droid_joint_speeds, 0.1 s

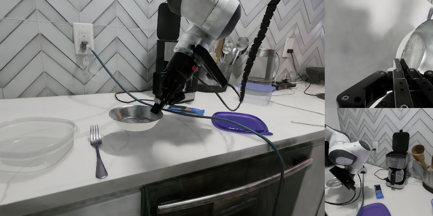R joints 1 2 -13 -125 38 109 -39, 493 38 75, -9 60 -80, -12 79 61, 3. Camera 44 316 254, 79 -52 -31, -54 -84 5

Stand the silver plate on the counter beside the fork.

[-0.02, 0.09, -0.02, -0.03, 0.03, 0.07, -0.11, 1.00]
